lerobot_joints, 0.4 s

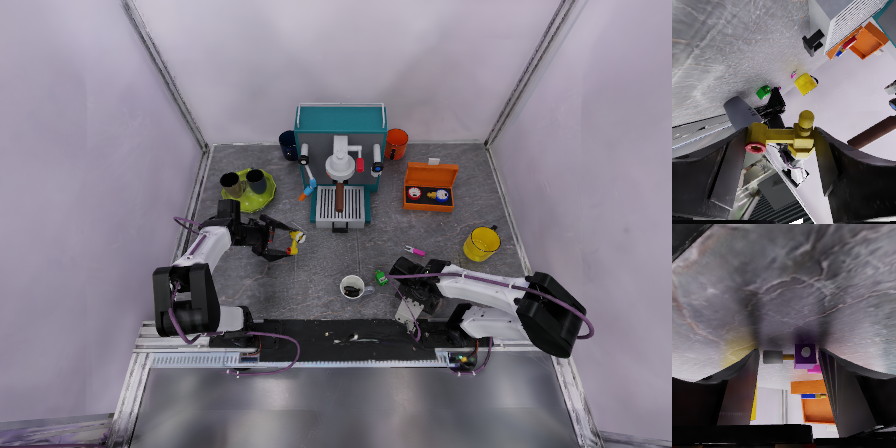R joints 51 68 26 -47 15 -99, 155 -231 12, 21 -14 -97, 49 87 -2, 65. L joints 5 78 42 -37 49 -62, 244 175 120, 25 -74 -62, 77 -24 60, 68. Camera -171 29 951, 50 1 -87, 0 -100 -1
{"right_j1.pos": 51.1, "right_j2.pos": 67.7, "right_j3.pos": 26.1, "right_j4.pos": -47.4, "right_j5.pos": 15.1, "right_j6.pos": -99.4, "right_grip.pos": 77, "left_j1.pos": 5.0, "left_j2.pos": 78.3, "left_j3.pos": 42.1, "left_j4.pos": -36.7, "left_j5.pos": 48.7, "left_j6.pos": -61.9, "left_grip.pos": 81}

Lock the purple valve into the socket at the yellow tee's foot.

{"right_j1.pos": 51.1, "right_j2.pos": 67.7, "right_j3.pos": 26.1, "right_j4.pos": -47.4, "right_j5.pos": 15.1, "right_j6.pos": -99.4, "right_grip.pos": 55, "left_j1.pos": 5.0, "left_j2.pos": 78.3, "left_j3.pos": 42.1, "left_j4.pos": -36.7, "left_j5.pos": 48.7, "left_j6.pos": -61.9, "left_grip.pos": 32}
